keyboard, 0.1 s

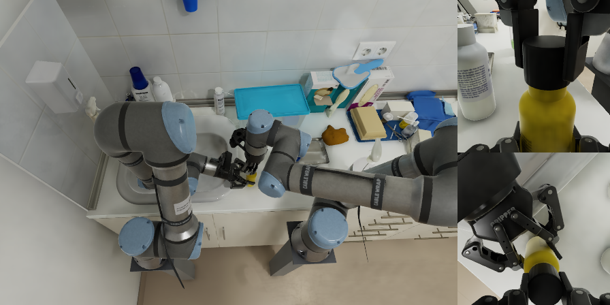R 86 882 459, 0 100 0, 68 0 73, 33. L 92 965 459, 93 34 -12, -13 0 -99, 46. Camera 1015, -1 85 52, 100 1 0

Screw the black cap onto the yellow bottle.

R> f2 x33 L> x40
